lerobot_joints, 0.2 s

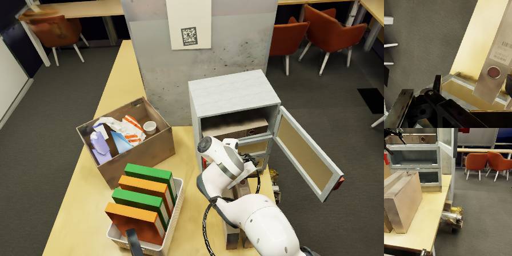R joints 13 12 7 -99 -37 107 8, 632 81 387, 19 -52 -83, -36 75 -55, 81. Camera 5 207 1389, 66 10 -74, 7 -99 -7
{"j1.pos": 13.1, "j2.pos": 12.2, "j3.pos": 7.0, "j4.pos": -98.7, "j5.pos": -37.3, "j6.pos": 107.1, "j7.pos": 7.8, "grip.pos": 91}

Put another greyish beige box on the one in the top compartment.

{"j1.pos": 9.5, "j2.pos": 22.1, "j3.pos": 6.6, "j4.pos": -82.1, "j5.pos": -21.0, "j6.pos": 91.6, "j7.pos": 1.5, "grip.pos": 91}
